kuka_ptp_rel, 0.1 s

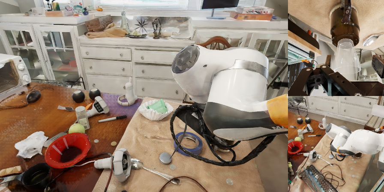R joints -82 -47 99 -137 14 115 118, 379 -3 146, -32 -59 -74, 88 -47 0, 70. Camera 383 528 511, 44 -73 -52, -85 -52 0

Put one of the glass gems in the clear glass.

PTP_REL {A1 2.62, A2 0.76, A3 -2.49, A4 -1.54, A5 -0.61, A6 2.15, A7 -2.97}
GRIP(69.5)
